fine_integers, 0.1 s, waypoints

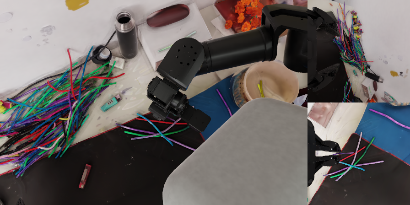R 312 -33 64, 3 1 -100, -50 87 -1, 5. L 266 444 216, 74 -31 -60, -37 -93 1, 92. Camera 160 70 905, 23 -11 -97, -44 -90 0
31241,-3324,6351,-7973,30074,22,514,26647,44445,21591,26109,-4985,13057,9240

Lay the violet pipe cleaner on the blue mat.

28368,-12500,4238,-8551,30238,-35,92,26647,44445,21591,26109,-4985,13057,9240
